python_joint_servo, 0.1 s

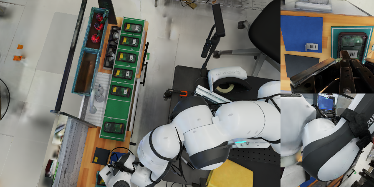R joints 18 59 13 -95 -50 159 63, 567 364 61, 20 2 -98, -13 99 0, 1. Camera 455 201 1291, 5 -24 -97, -98 -19 0
arm.servo_j([0.320, 1.038, 0.224, -1.666, -0.874, 2.784, 1.103])
arm.gripper.move(0.001)

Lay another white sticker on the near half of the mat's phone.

arm.servo_j([0.315, 1.092, 0.252, -1.606, -0.842, 2.747, 1.073])
arm.gripper.move(0.000)
